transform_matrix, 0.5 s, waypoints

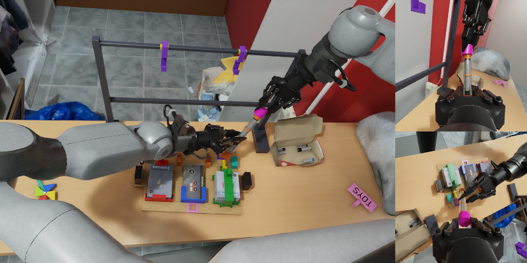R 469 -118 246, 5 34 -94, 38 86 33, 29. L 440 -74 163, 17 -95 -26, -95 -23 21, 21. Camera 15 232 873, 53 -20 -83, -16 -98 14
right matrix: -0.923 0.382 0.046 0.469 0.374 0.864 0.337 -0.118 0.089 0.329 -0.940 0.246; gripper: 0.029
left matrix: 0.256 -0.951 0.174 0.440 -0.211 -0.231 -0.950 -0.074 0.944 0.206 -0.259 0.163; gripper: 0.021

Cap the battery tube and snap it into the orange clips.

right matrix: -0.923 0.381 0.043 0.465 0.373 0.865 0.336 -0.113 0.091 0.326 -0.941 0.235; gripper: 0.017
left matrix: 0.254 -0.951 0.174 0.440 -0.209 -0.230 -0.951 -0.074 0.944 0.205 -0.257 0.163; gripper: 0.008
